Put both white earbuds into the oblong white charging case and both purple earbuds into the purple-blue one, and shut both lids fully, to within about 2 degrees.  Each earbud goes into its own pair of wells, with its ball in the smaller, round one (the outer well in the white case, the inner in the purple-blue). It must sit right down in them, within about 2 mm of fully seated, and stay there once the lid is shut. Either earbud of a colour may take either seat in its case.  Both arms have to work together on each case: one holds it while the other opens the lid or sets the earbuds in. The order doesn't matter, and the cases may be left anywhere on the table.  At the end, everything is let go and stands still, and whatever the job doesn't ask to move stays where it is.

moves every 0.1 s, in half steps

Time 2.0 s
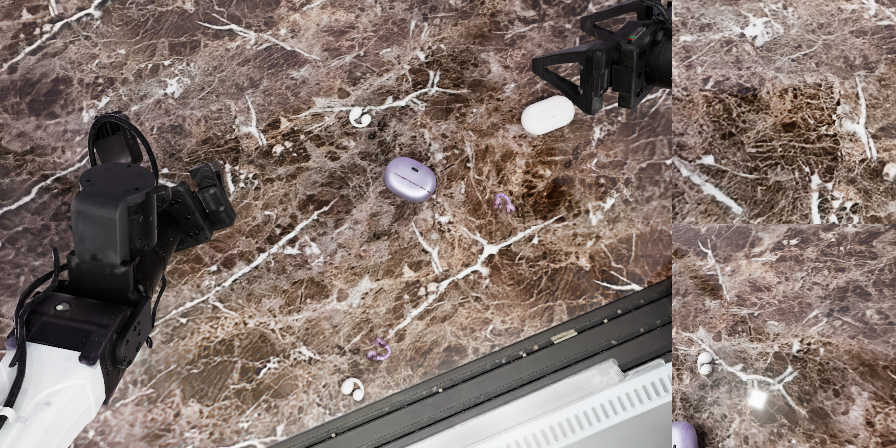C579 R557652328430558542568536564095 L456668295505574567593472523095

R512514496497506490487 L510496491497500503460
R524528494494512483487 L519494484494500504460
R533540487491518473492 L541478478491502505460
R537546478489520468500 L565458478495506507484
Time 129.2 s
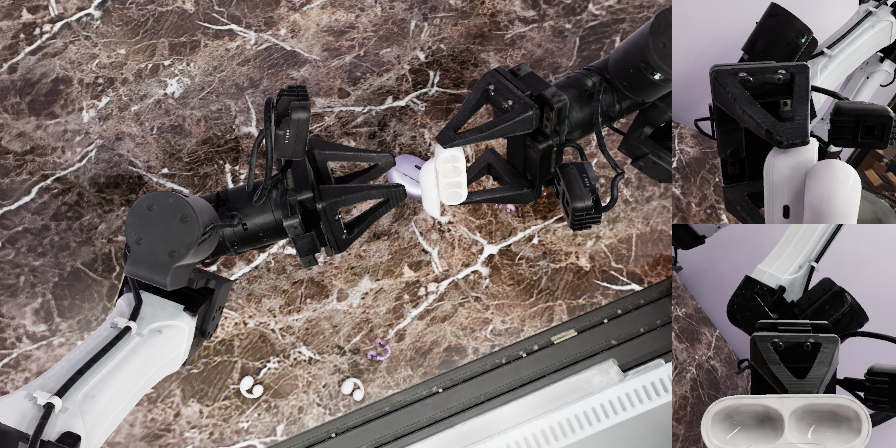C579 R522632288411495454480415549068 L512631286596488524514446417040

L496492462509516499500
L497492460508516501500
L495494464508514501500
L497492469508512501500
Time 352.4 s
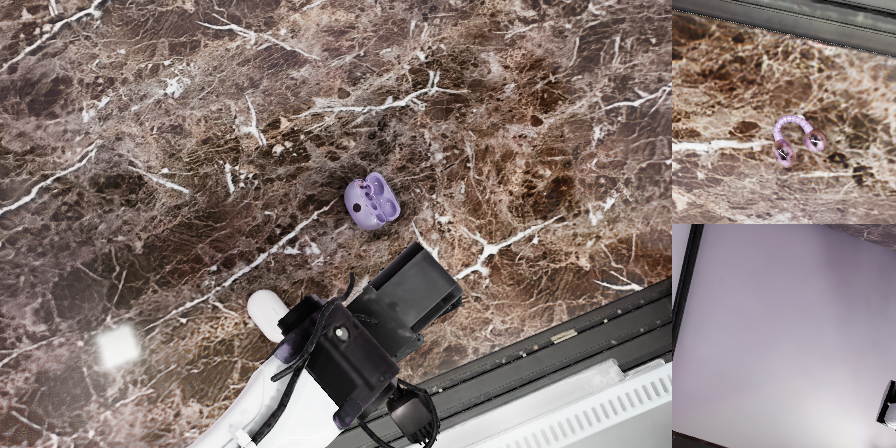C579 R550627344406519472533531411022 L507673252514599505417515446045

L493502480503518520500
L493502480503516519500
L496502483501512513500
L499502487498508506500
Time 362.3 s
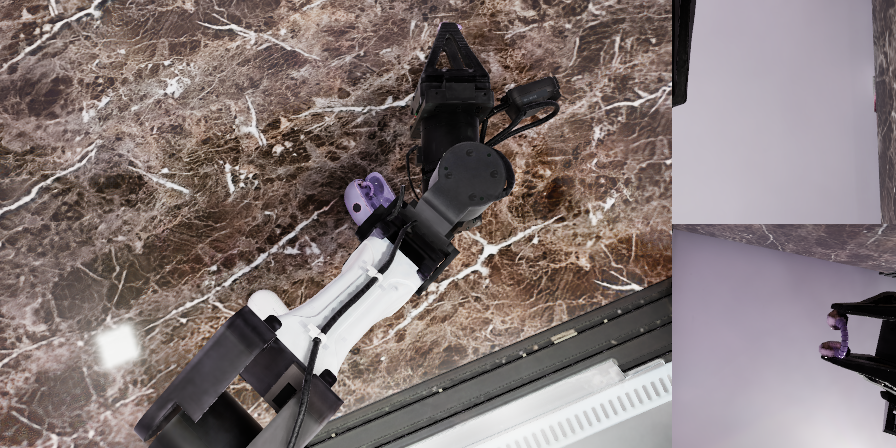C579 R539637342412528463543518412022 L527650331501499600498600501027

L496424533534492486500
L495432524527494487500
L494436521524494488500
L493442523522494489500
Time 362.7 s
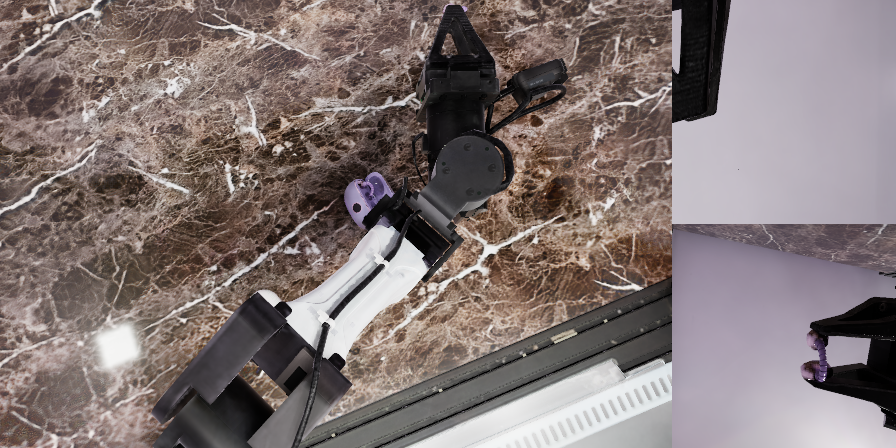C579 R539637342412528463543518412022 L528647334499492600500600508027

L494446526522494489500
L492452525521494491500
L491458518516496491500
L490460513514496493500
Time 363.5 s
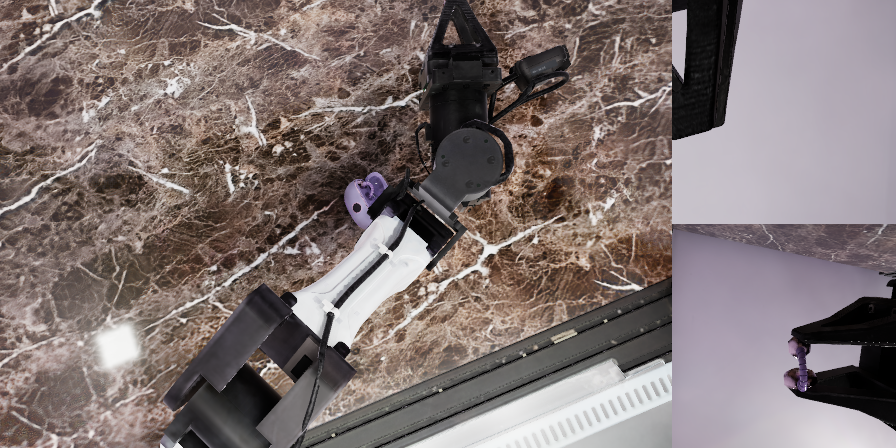C579 R539637342412528463543518412022 L528646336497488599501599512027

L493460508511498494500
L493464506511498494500
L494472504509498495500
L497486503
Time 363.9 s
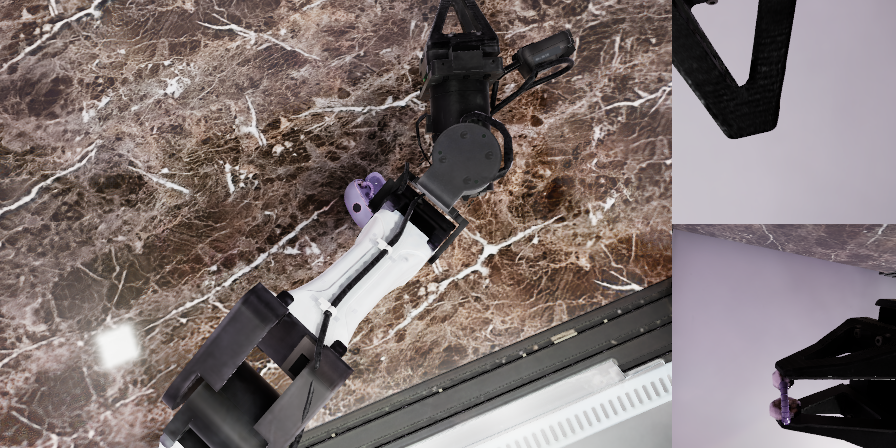C579 R539637342412528463543518412022 L527641337496483599504599517027

hold
L500506500
L500508500
L500504500
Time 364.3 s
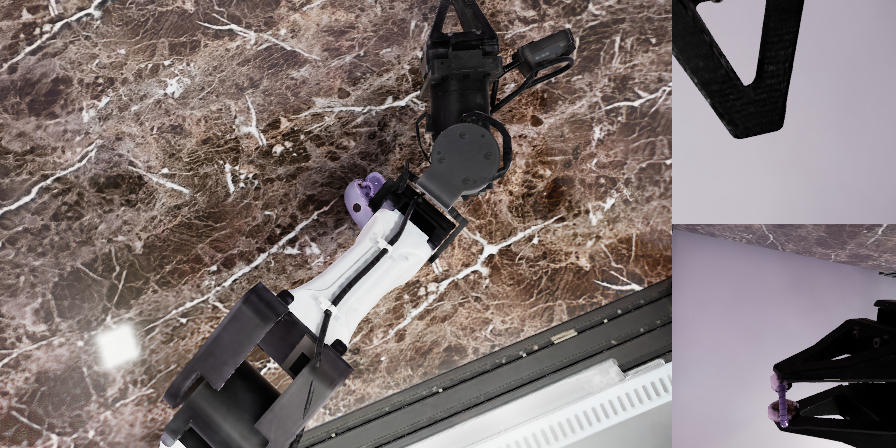C579 R539637342412528463543518412022 L527641337495483598504598517027

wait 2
R492502503505502504500
R485502505510502508500
R477506499513504510500
R468506487513502512500
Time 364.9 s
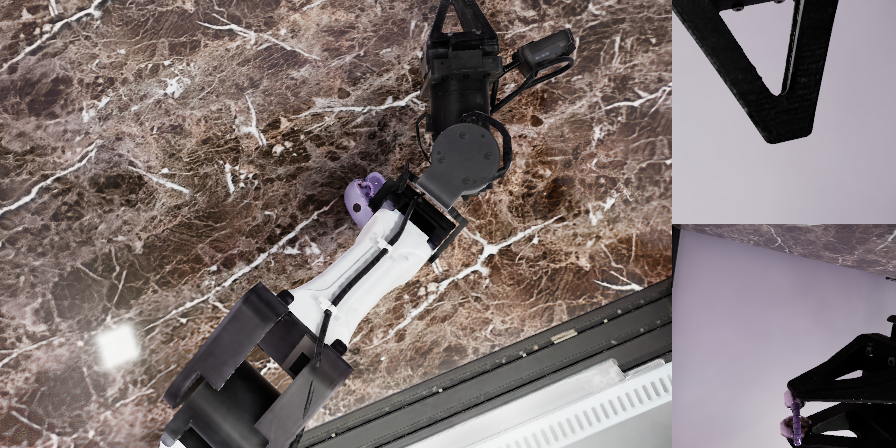C579 R538640343411528465541521411022 L527641337495483598504598517027

R465496480511502511500
R466480482515502510500
R475470488513502510500
R480474490510502506500
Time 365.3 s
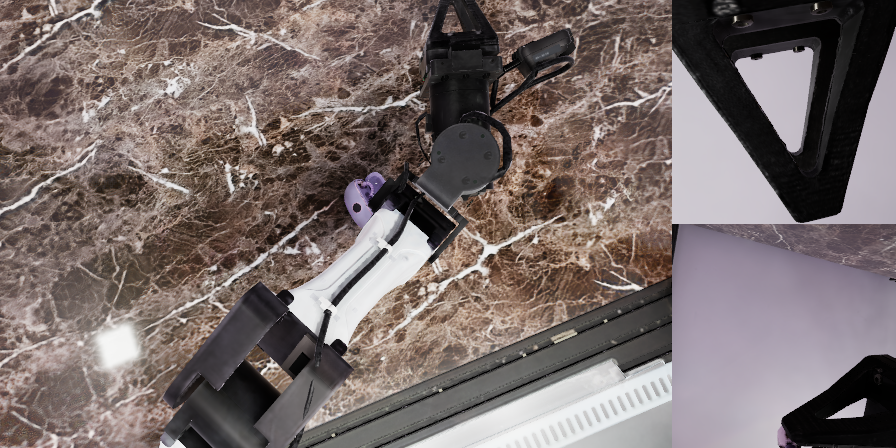C579 R533641341410526465541525412022 L527641337495483598504598517027

R485482490507502503500
R487490484
R491490484
R493490484503502499500
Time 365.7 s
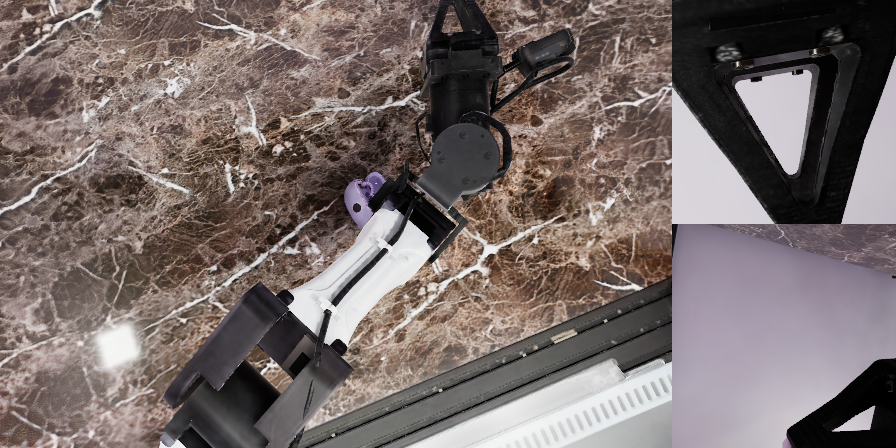C579 R530641340410525465541525412022 L527641337495483598504598517027

R495488485
R500490485503502497500
R502490484501502496500
R503488486
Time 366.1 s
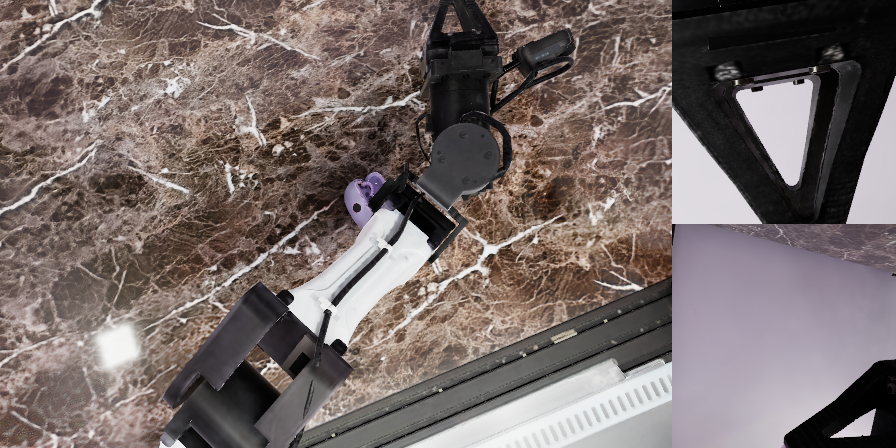C579 R530641340410524465541524412022 L527641337495483598504598517027

R505488487
R505488487
R505488487
R504490491
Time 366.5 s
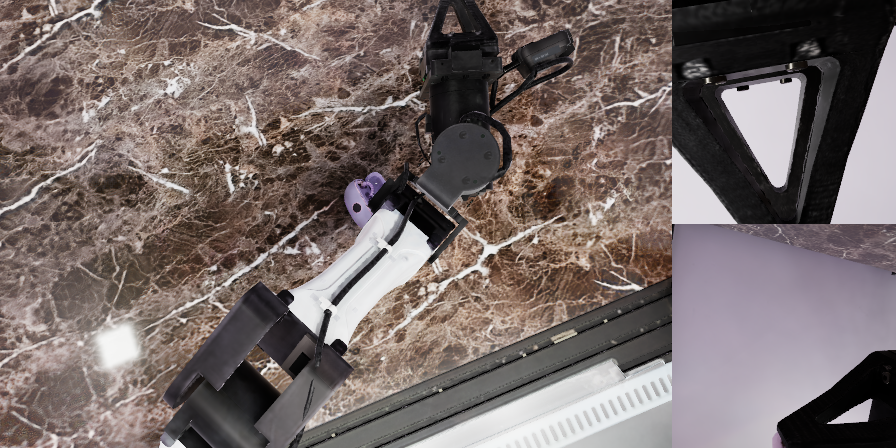C579 R530640339410525465541524412022 L527641337496483599503599517027

R502496494
R500504500
R500510500
R499508502
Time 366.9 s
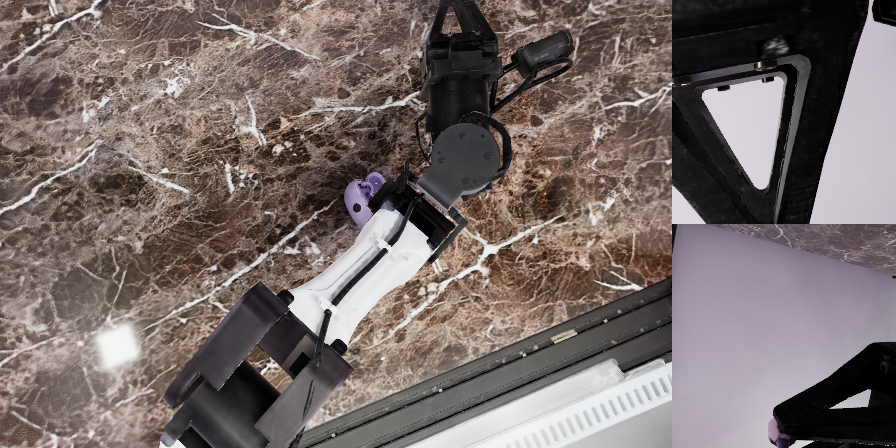C579 R530639338410526466540525412022 L527641337496484599503599517027

R499506502
R499504502
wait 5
R499502504501500503500
R500502506500500504500
R500504506499500504495
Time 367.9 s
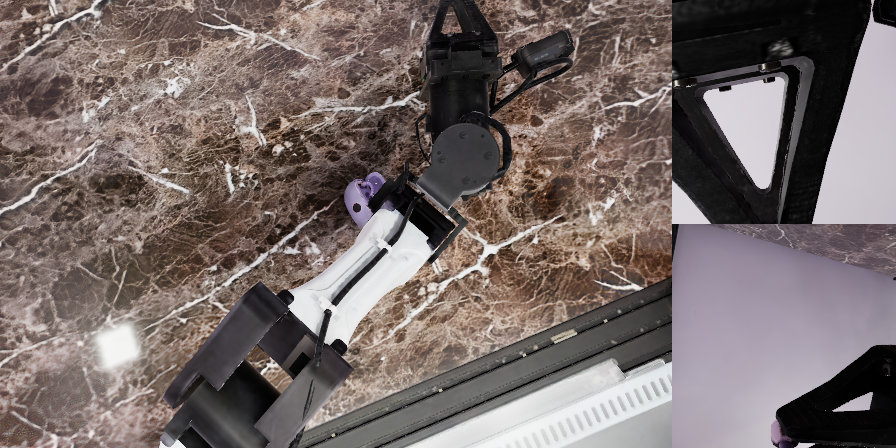C579 R530639338409526466540526412022 L527641337496484599503599517027

R501508503497500501495
R502508501496500500491
R502508501496500500492
R502508501496500500492
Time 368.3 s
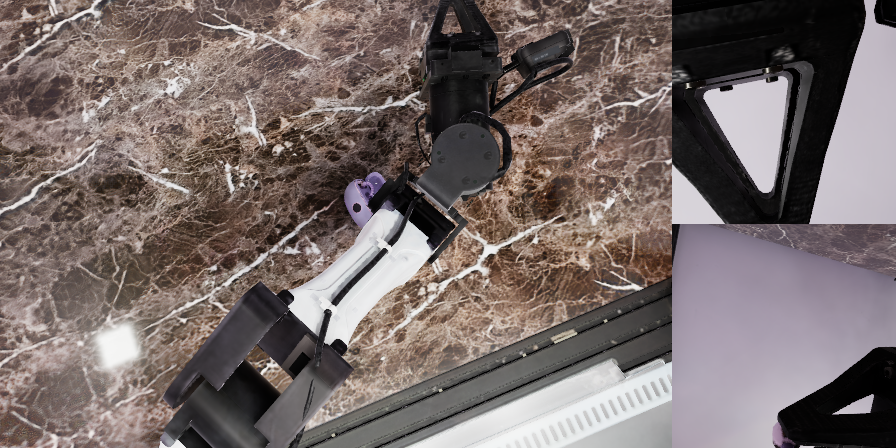C579 R530640338409526467540526412011 L527641337496484599503599517027

R502506501496500500494
R502506501496500500495
R502504501496500500495
R502504501
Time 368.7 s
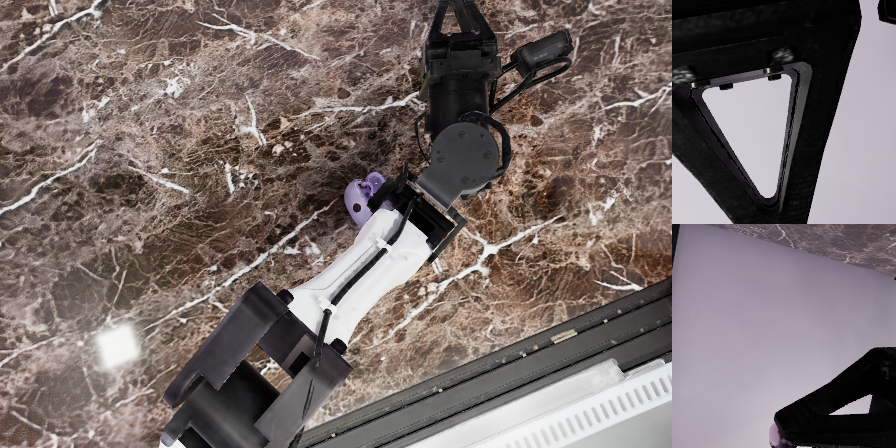C579 R530640338409526467540525412002 L527641337495484599503599516027

R502504501
hold
R502502501498498499506
L503496499
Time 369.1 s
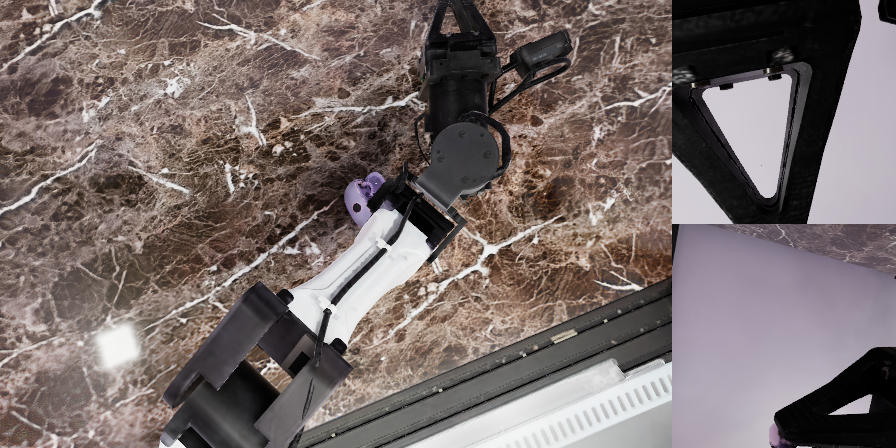C579 R530640338409525466540525412002 L527642337495484599503599516027

L503496499
L503492499
R500494500 L503492499
R500496500 L503492499
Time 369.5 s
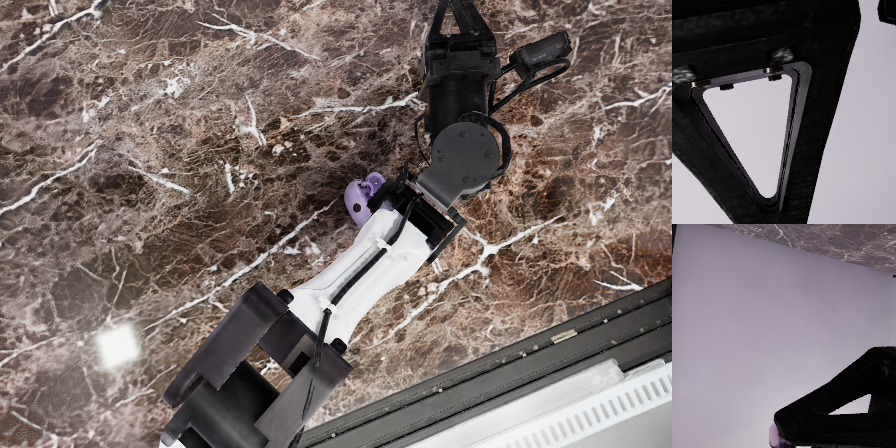C579 R530641338410525466540524412002 L527642337495485599503599516027

R500496500 L503492499
R500496500 L501492498
R500496500 L501492498
R501496503 L501494498
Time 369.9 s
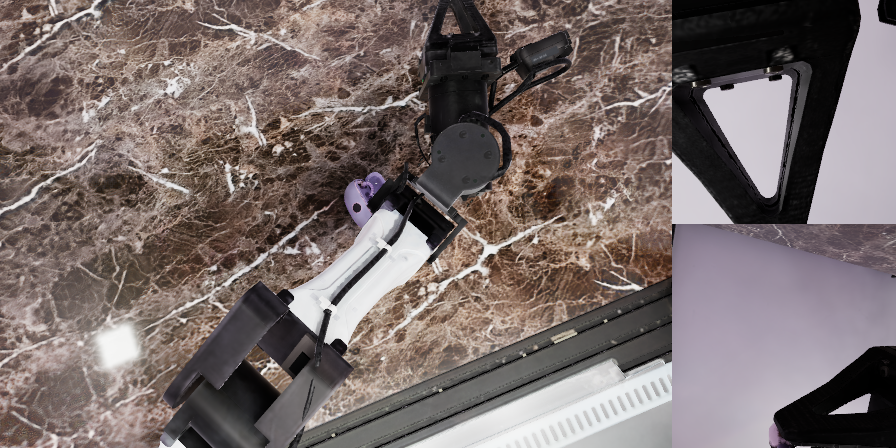C579 R530641338410525465541524412002 L527642337495484599503599516027

R499498504501502503500 L500500500500500500514
R498500506503504503500 L499504504499500502512
R499504502499504502500 L498504499499500502509
R501506498498502499500 L498504495500500500500
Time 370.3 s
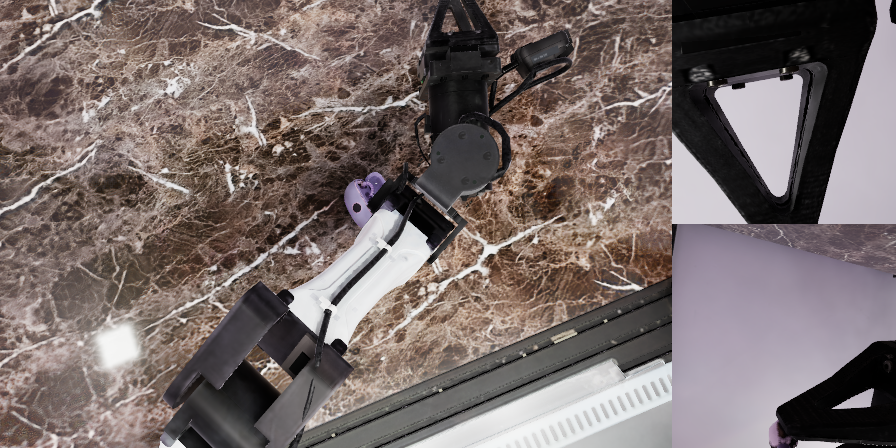C579 R530641338409525466540524412002 L527641337495483599504599517039

R501504498 L495506474499500497500
L491510453497500492500
R502504494504498501500 L488532439481506488540
R500508489507496503500 L491534432471512480540
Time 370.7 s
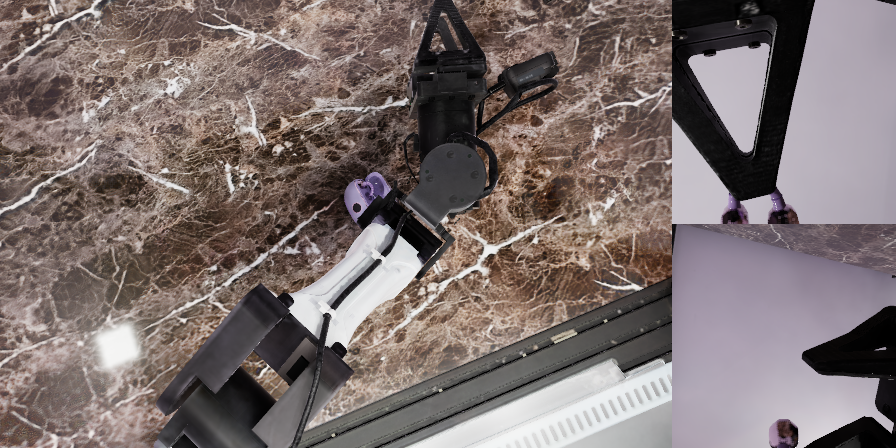C579 R530642338410526465540523411002 L524647333496488599505599512065

R500504489509496504500 L499522448474510483530
R499516476517488505500 L495518453470514477505
R497528460526480506500 L489526457467516476500
R494542446534472507500 L478544448457520472500
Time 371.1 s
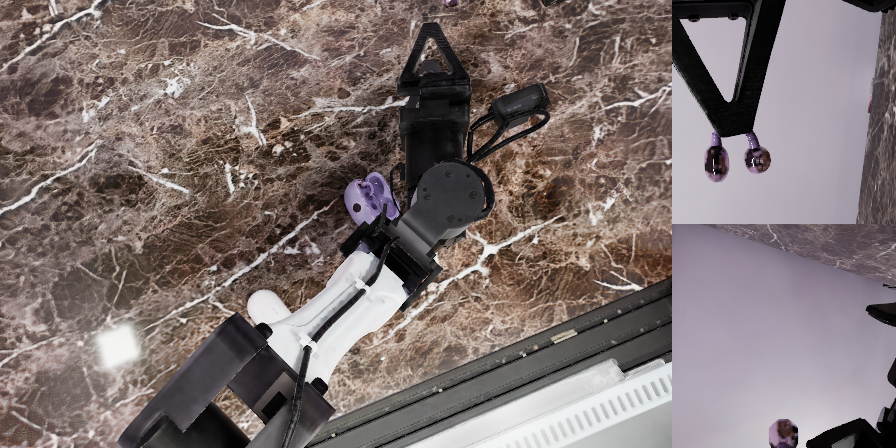C579 R530643336411527463544531416002 L522651325501501600515599499082

R487550436540468507500 L477542445455522467500
R485556436544466509500 L476542447453524462500
R485554440549466511500 L474548447451524461500
R486556445552466510500 L469554449448522462500
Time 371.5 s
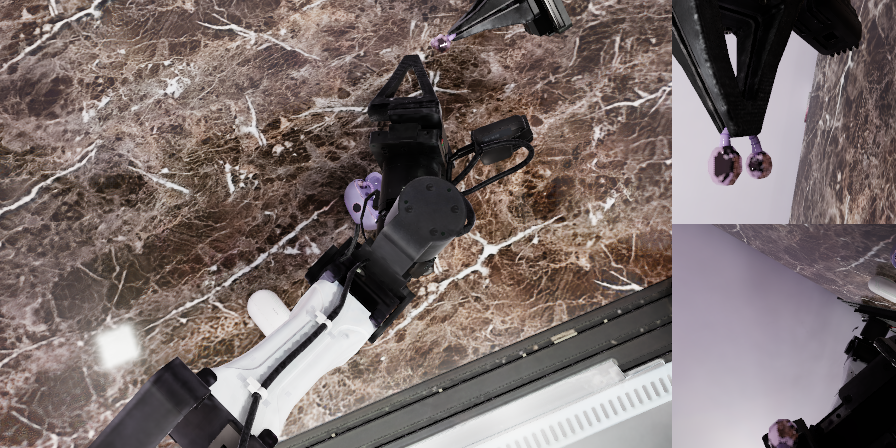C579 R528648327416529454554548431002 L519654317514518597531593479082

R484560448552468510500 L465560447448522462500
R484564448553468508500 L468560444448522464500
R483562450555468509500 L470560441448524462500
R486564449555468509500 L473554439448524462500
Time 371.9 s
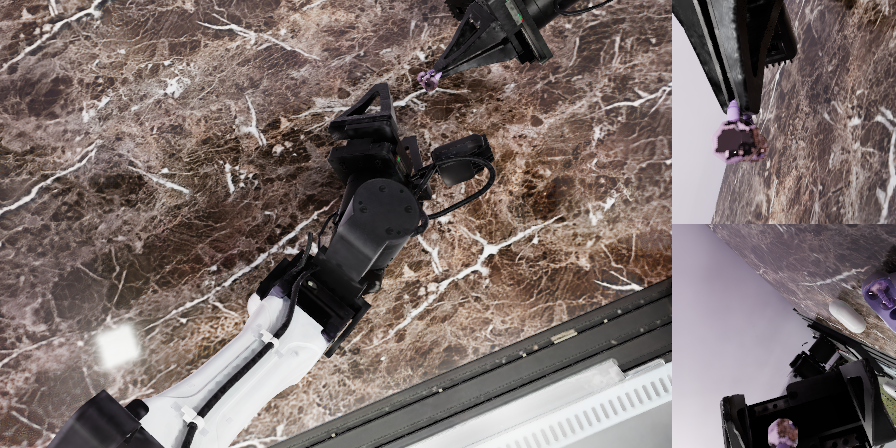C579 R525654320422536449560565453002 L514661310527534590543579457082

R486566449553468508500 L473552438448524462500
R488568450553468508500 L474548436448526462500
R485568451553468508500 L477546433451528461500
R484566453555468509500 L478544431451530461500
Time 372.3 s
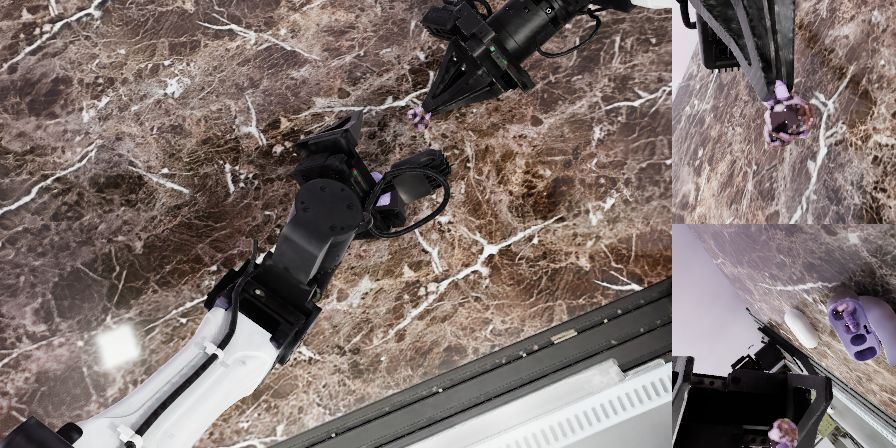C579 R523660312428543445562575478002 L509666304543545578551560438082

R484564455555468509500 L479542429453530462500
R484564453552468510500 L479540429453530462500
R484562453549468511500 L477540428452528464500
R486558454546470510500 L474540431452526464500
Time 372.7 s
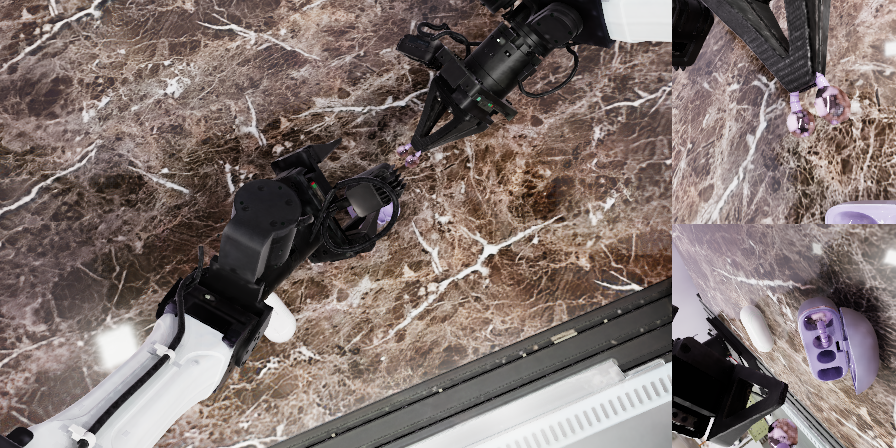C579 R521667303435551444560580504002 L504671297559549564553537423082

R487554458544472509500 L471538437455522467500
R490544470534480507500 L479532444465518475500
R492536482527486507500 L487526447468518478500
R495528491522492504500 L492522449471518480500
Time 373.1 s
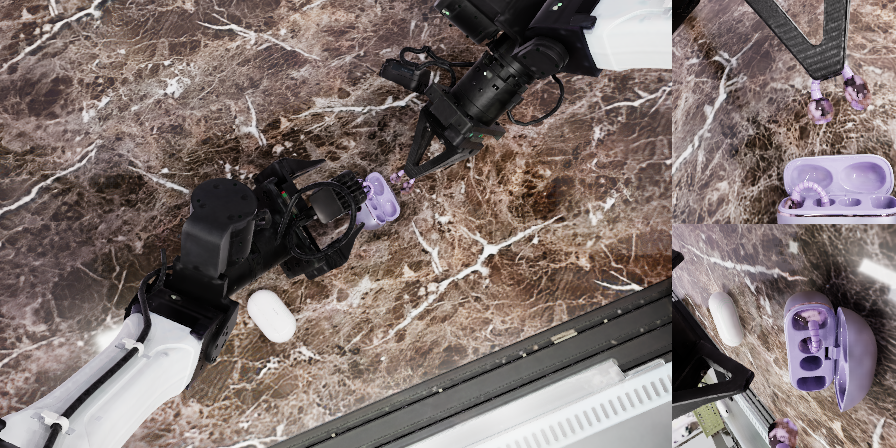C579 R519671298440556444556580520002 L500674292569550553551519416082

R496524494518494503500 L491522453473516481500
R497522492514494501500 L486526455474514485500
R499520493512496503500 L491524462478512489500
R500518496510496502500 L493524465480510490500
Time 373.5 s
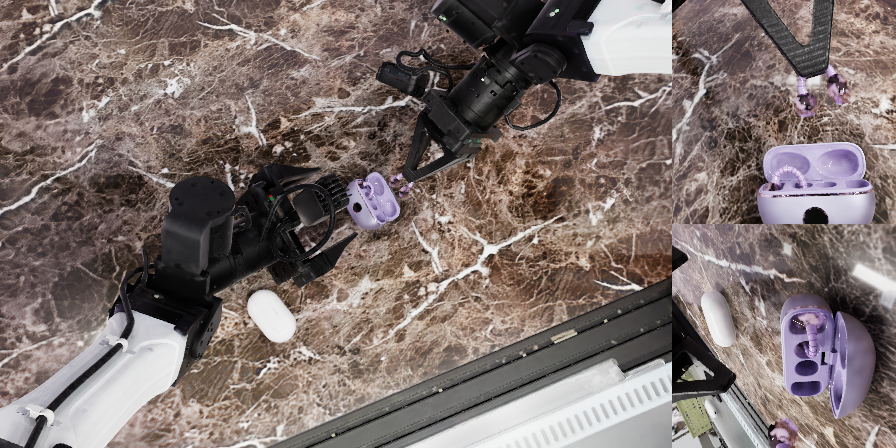C579 R519672297440558444555580524002 L498675290574548547548510413082

R500516496508498501500 L493528465478510491500
R499514497508498501500 L491532464478508491500
R499514497506500500500 L488532471480504496500
R499514497506500500500 L488536476483502500500
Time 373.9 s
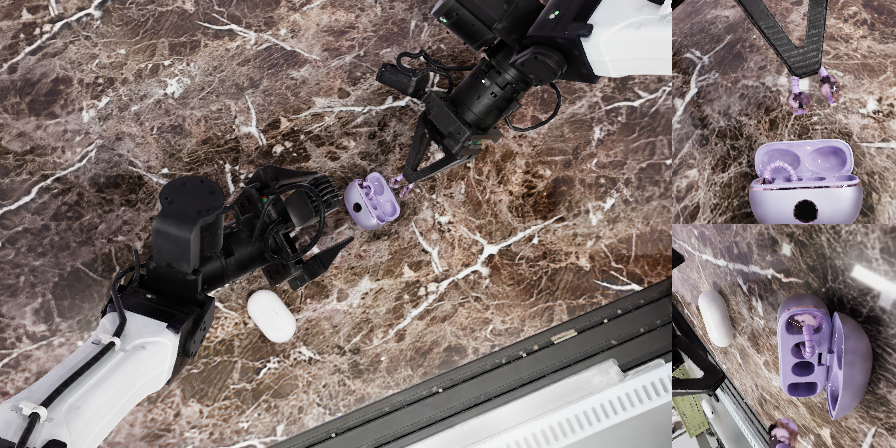C579 R519672297440558445555580525002 L497674289577546544547506412082

R499512497506500500500 L491536479486500503500
R498506499 L491536479486502503500
L492536477486502503500
L492534477486502503500
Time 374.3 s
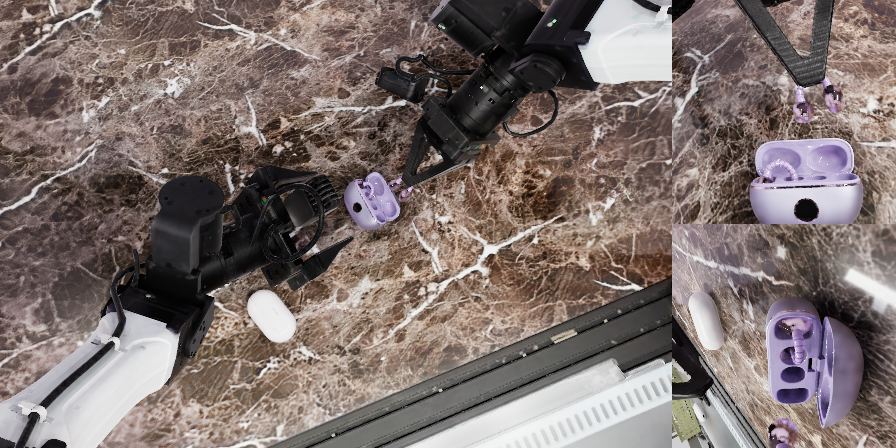C579 R519674296441559446554579527002 L497674289577546544547506412082

L492534477486502503500
L491536479486502503500
L493532480486502503500
L496528483488502502500
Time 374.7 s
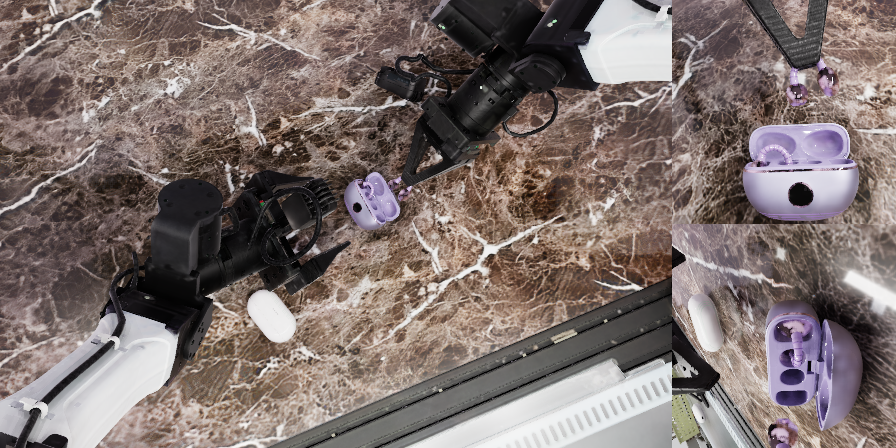C579 R519674297440560446554579527002 L496677287576549543548503412082

L499518487491502501500
L501508492
hold
hold
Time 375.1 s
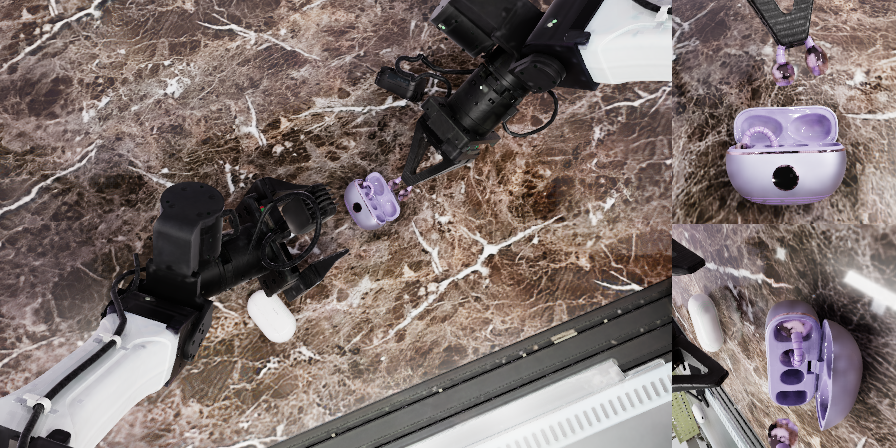C579 R519674297440560446554579527002 L496679286576550541547500412082

hold
L501496503
L501498503
L501498503
L501496503
L501498503
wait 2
R496500500501500503500 L510502508
R490502504501502507500 L520506514503500499500
R489506500502502505500 L539516526504502500500
R488508497 L552516538507502499500
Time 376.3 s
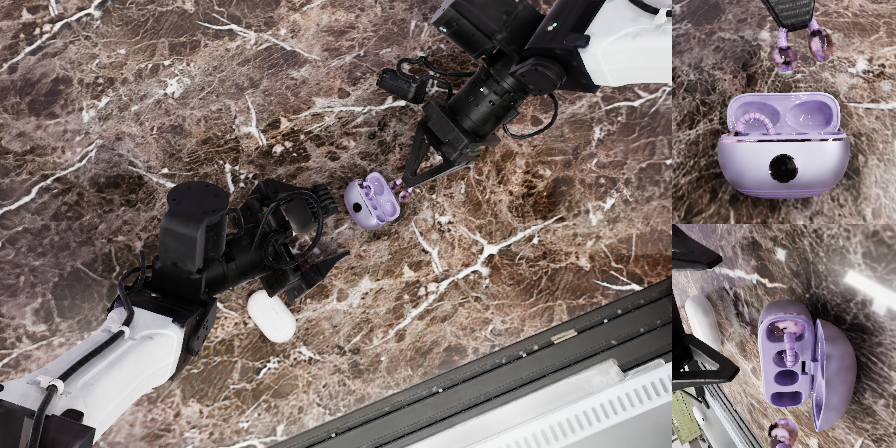C579 R519675296440559446555579526002 L497683286576552539546498411082

R489506496500502504500 L555504539512502498500
R487506495 L551500535511500500500
R487506495 L540498533511498500500
R487506495 L539498533509496499500
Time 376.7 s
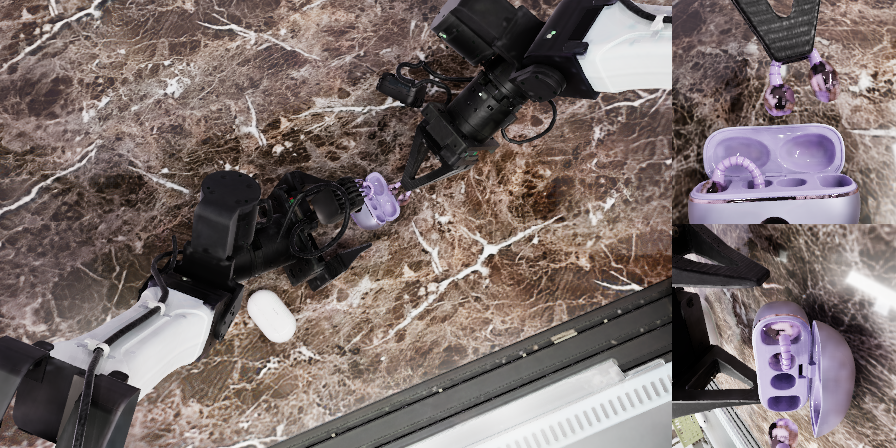C579 R519676295439559447555579525002 L504686289578551537544498410082

R486506497 L530498527508496501500
R484508496504502506500 L525496523506496500500
R479510498505502509500 L522490522508496501500
R481510499503502508500 L517488522509496499500
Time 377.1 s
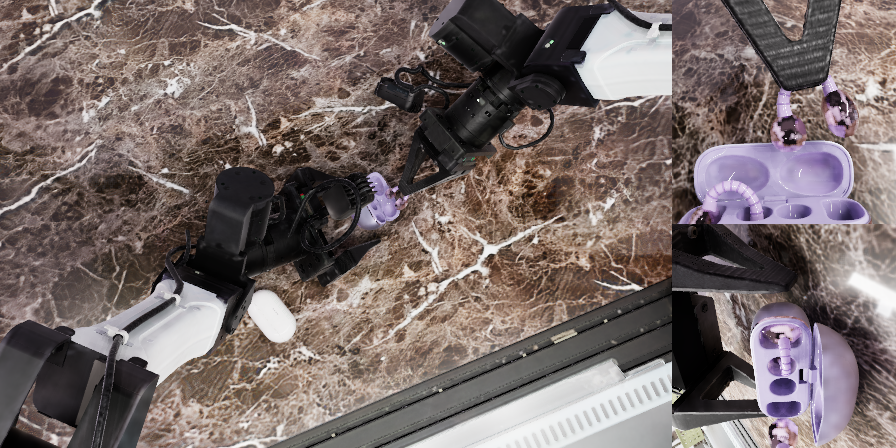C579 R518677294439558447555580525002 L506688290578551537544498410082

R481508499505502509500 L515488517508496501500
R481510499504502506500 L514488514508498501500
R487514495 L513488516508496501500
R490514494 L513488516508498501500
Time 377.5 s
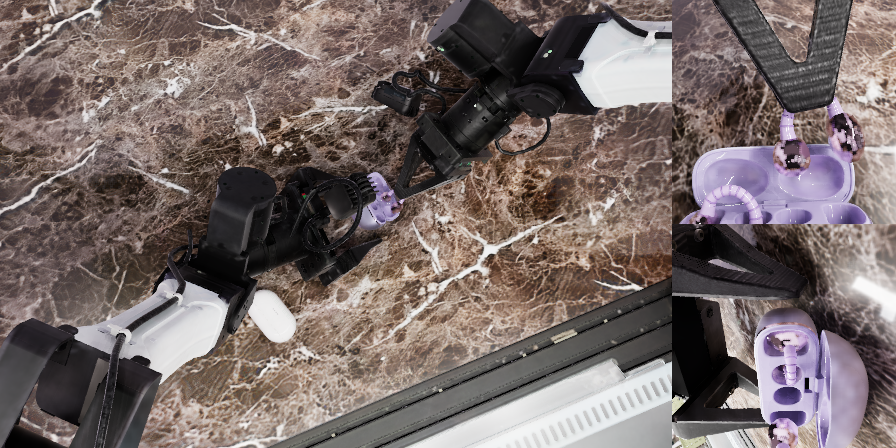C579 R517678293437557447553581524002 L507688290578551537544498410082

R493514497502500501500 L511488515508498501500
R494514498 L510488513506498500500
R493510501 L505492509504498500495
R493510501 L502496505502498501495
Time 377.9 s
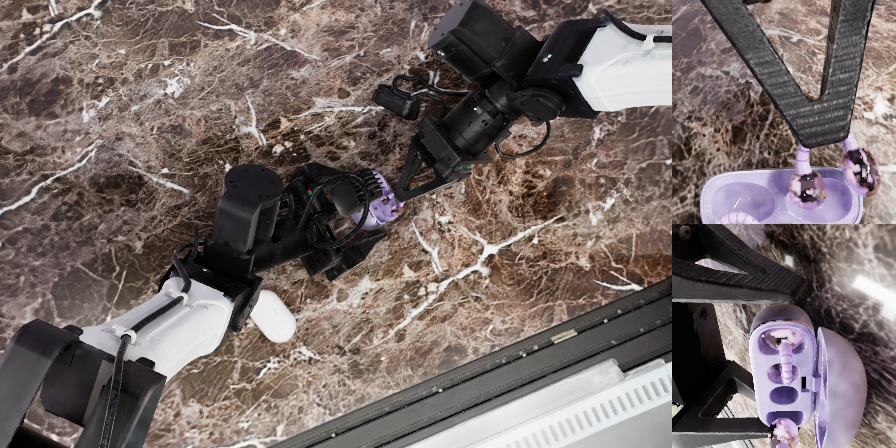C579 R517678293437557447554581524002 L508687292577550539545500411080

R493510501 L501498503502498501491
R493510501 L499498502500500500491
R493510501 L500500500500500500491
R493510501 L500500500500500500491
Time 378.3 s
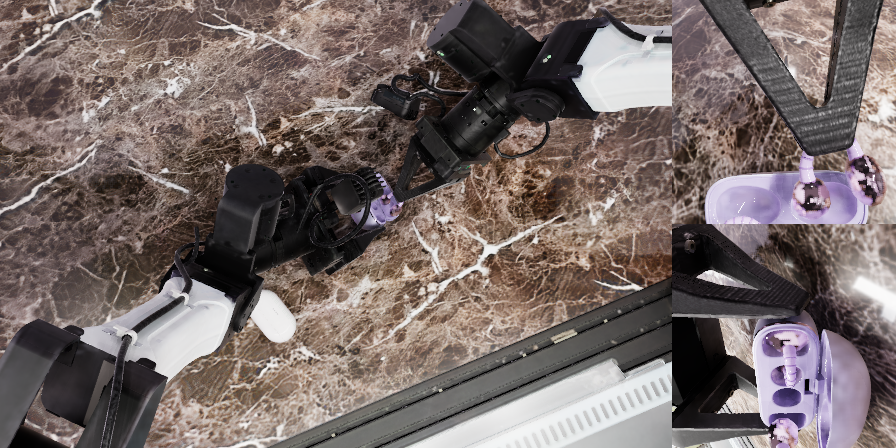C579 R517678293437557447553581525002 L508686292577550540545501411068

R496510500 L500500500500500500491
R497510501 L500500500498500499491
R499510502 L500500500498500499491
R502508501 L500500500500500500495
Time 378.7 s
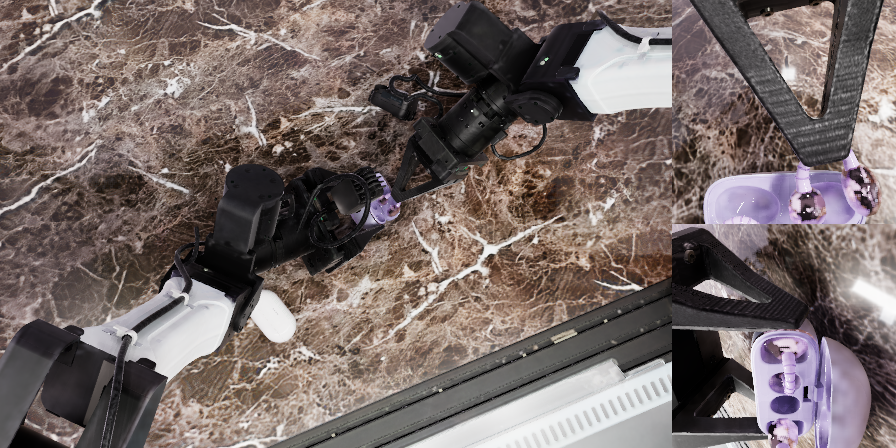C579 R516679293437557448553581525002 L508686292577550540545501411064

R502504501 L500500500500500500495
L500500500500500500495
L500500500500500500506
hold
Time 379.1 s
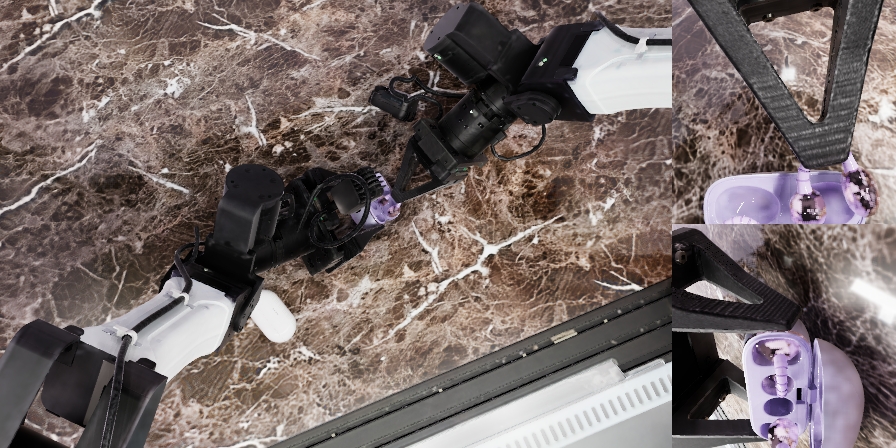C579 R516680293437558448553581525002 L508686292577550540545501411064

hold
R501502498496498499500
R501504496494496498500
R504506495490492492500
R507502494487488488500
R503498497488488491500
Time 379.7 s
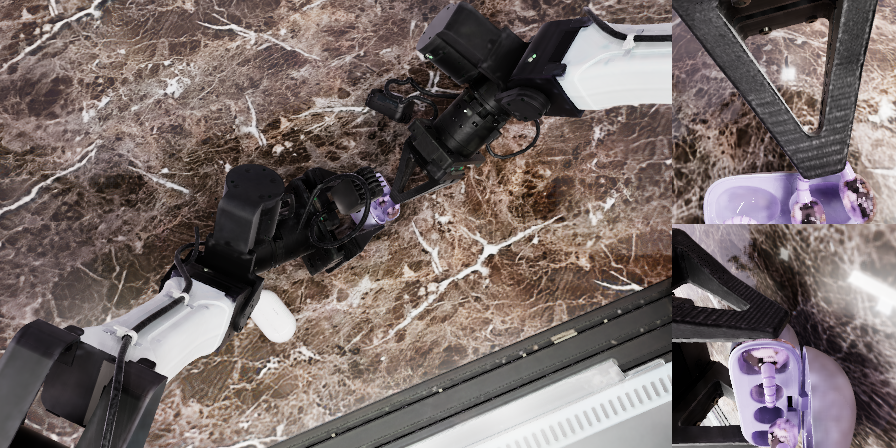C579 R516681293440559445555580524002 L508686292577550540545501411064

R504498500490488494500
R502494501494492500500
R496492505497494503500
R497492503
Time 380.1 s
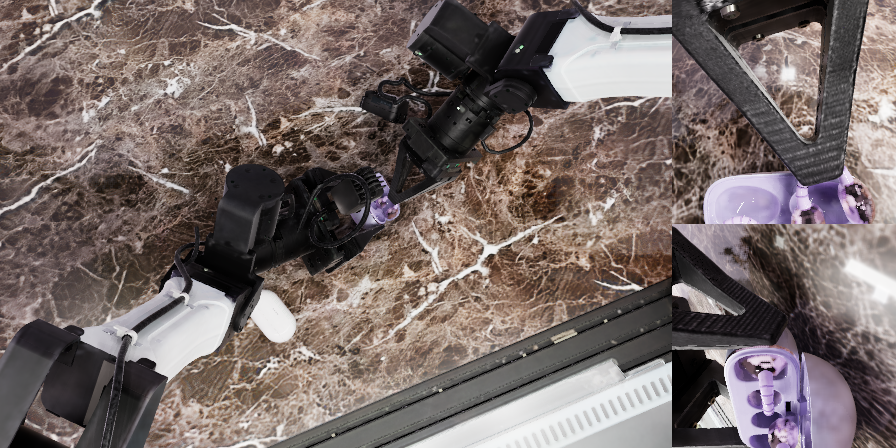C579 R516681293443559443556579525002 L508686292577550540545501411064

R496492505
R497492503
R497492503
R497492503
R496492505
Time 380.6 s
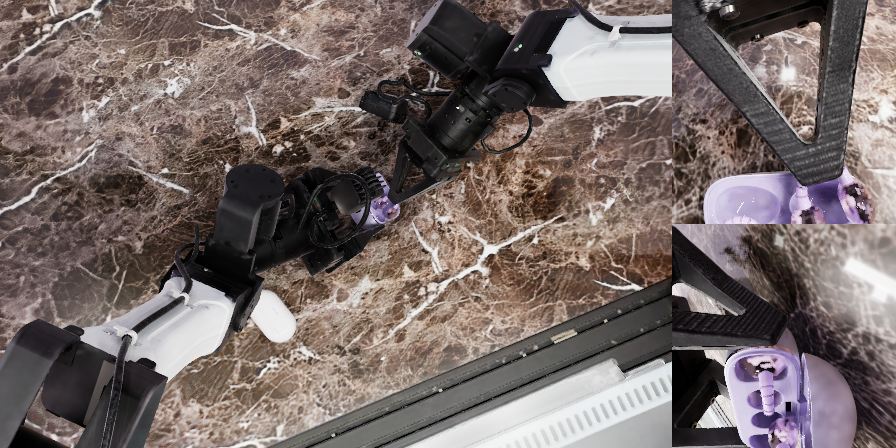C579 R516681293443559442556579525002 L508686292577550540545501411064

R497492503
R497492501
R498492499
R500494500
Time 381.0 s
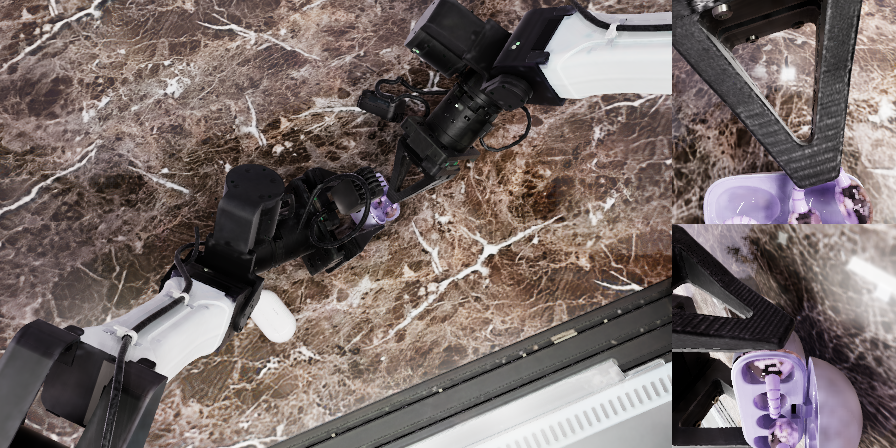C579 R515681293443558441555580526002 L508686292577550540545501411064

R500494500
R499496502
hold
hold
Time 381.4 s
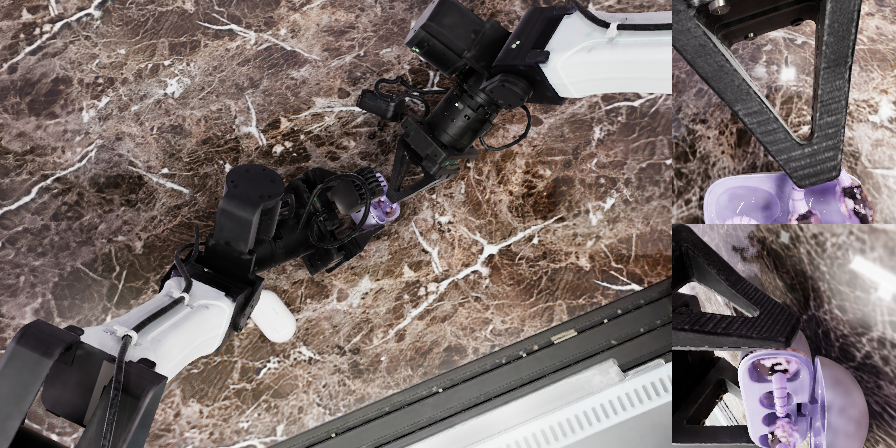C579 R515680293443557441554580525002 L508686292577550540545501411064

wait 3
R498500499
R496502499499502502500
hold
R496502499501502503500
R500502496
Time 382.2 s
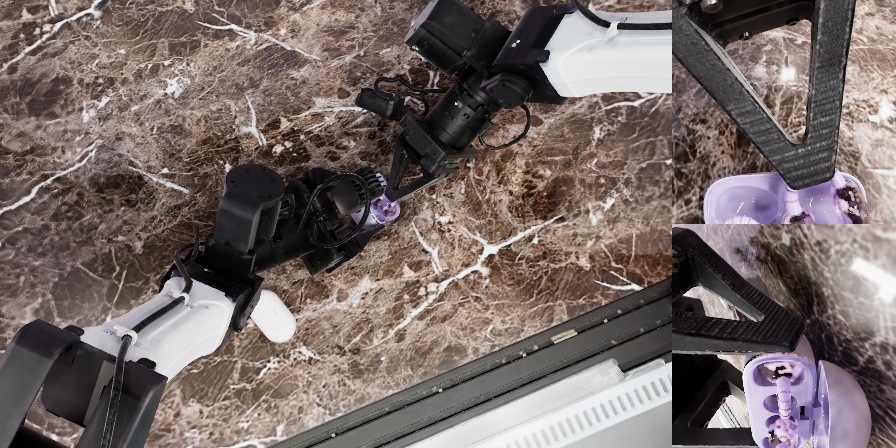C579 R515680293442557441554580525002 L508686292577550540545501411064

R502504494
R505504493
R505504493
R501500496
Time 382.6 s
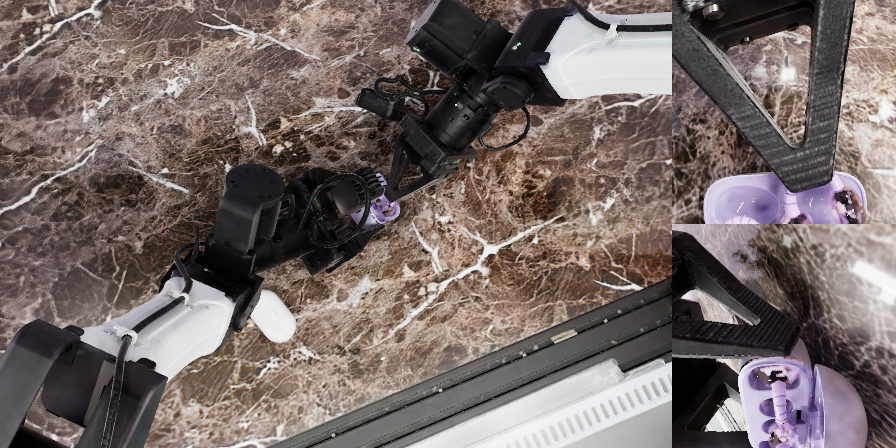C579 R515681293442557442554581525002 L508686292577550540545501411064

R501500496
R501502496
R500502496
R498502495
